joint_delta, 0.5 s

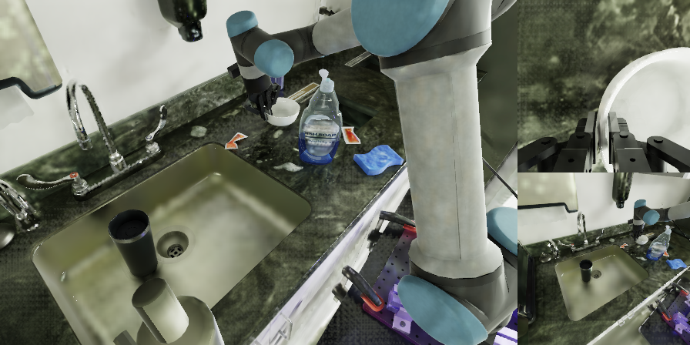R joints -197 -59 90 -121 -105 -2, 649 -123 47, -6 -25 -97, -25 -93 26, 8. Camera 116 489 576, 49 -53 -69, -74 -67 -1

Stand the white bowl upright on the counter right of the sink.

R500500501501501500543
